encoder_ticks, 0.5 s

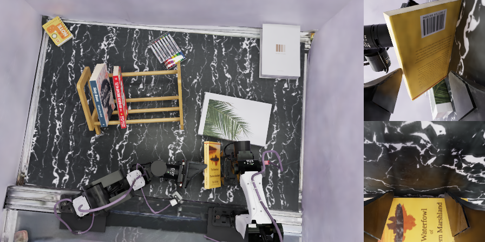R joints 7 82 39 -47 -3 92, 195 -236 15, -1 5 -100, -100 -9 1, 82. L joints -59 122 39 72 34 98, 190 -142 62, -7 -98 -16, 3 16 -99, 76. Camera 212 -69 1231, 13 1 -99, 8 -100 0
2127,2980,2488,1510,2010,3095,82,1375,3441,2493,2867,2438,3161,76

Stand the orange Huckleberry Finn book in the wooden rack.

2106,2980,2490,1504,2025,3076,81,1372,3455,2493,2897,2445,3133,87
